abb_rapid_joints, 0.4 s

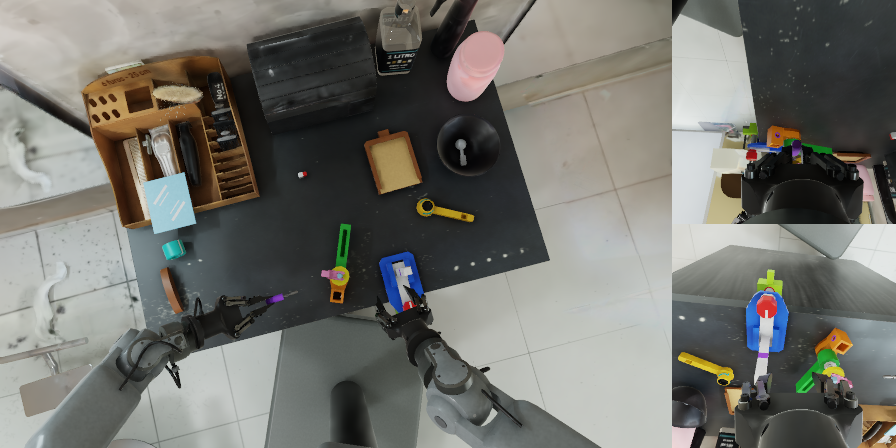R joints 92 64 -111 129 -17 15 -29, 412 -11 145, 47 28 -84, -51 86 1, 60. L joints 64 34 9 -122 102 25 -30, 359 245 90, 41 -72 -56, 87 50 0, 14. Camera 421 114 1150, 12 1 -99, 14 -99 1
T_ROB_R: MoveAbsJ [91.8,63.6,-110.9,129.4,-17.1,15.1,-29.3], vmax, fine, tool0;
T_ROB_R: g_MoveTo 60.1;
T_ROB_L: MoveAbsJ [63.7,34.2,8.6,-121.6,102.2,24.9,-30.0], vmax, fine, tool0;
T_ROB_L: g_MoveTo 13.9;

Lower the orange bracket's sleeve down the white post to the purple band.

T_ROB_R: MoveAbsJ [81.4,77.0,-99.7,125.4,-10.1,4.9,-36.1], vmax, fine, tool0;
T_ROB_R: g_MoveTo 60.2;
T_ROB_L: MoveAbsJ [61.7,32.8,9.3,-121.6,103.0,23.3,-30.5], vmax, fine, tool0;
T_ROB_L: g_MoveTo 0.0;
